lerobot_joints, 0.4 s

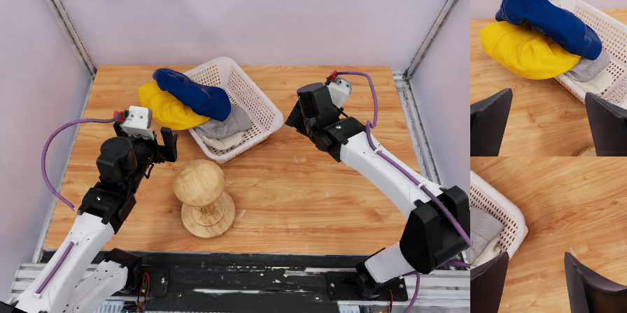R joints 29 86 70 -25 26 44, 390 -148 193, 80 -5 -59, -29 -90 -32, 60. L joints -18 45 36 0 -7 -2, 311 224 247, 97 -19 -16, -19 -98 3, 77. Camera -170 13 951, 51 3 -86, 2 -100 -2
{"right_j1.pos": 29.4, "right_j2.pos": 86.0, "right_j3.pos": 70.2, "right_j4.pos": -25.0, "right_j5.pos": 25.9, "right_j6.pos": 44.0, "right_grip.pos": 69, "left_j1.pos": -18.2, "left_j2.pos": 45.3, "left_j3.pos": 35.8, "left_j4.pos": 0.3, "left_j5.pos": -7.0, "left_j6.pos": -2.4, "left_grip.pos": 90}

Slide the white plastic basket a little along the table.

{"right_j1.pos": 38.8, "right_j2.pos": 103.5, "right_j3.pos": 93.1, "right_j4.pos": -52.1, "right_j5.pos": 35.4, "right_j6.pos": 76.9, "right_grip.pos": 56, "left_j1.pos": -14.2, "left_j2.pos": 45.0, "left_j3.pos": 41.5, "left_j4.pos": -12.4, "left_j5.pos": 1.6, "left_j6.pos": 14.7, "left_grip.pos": 82}
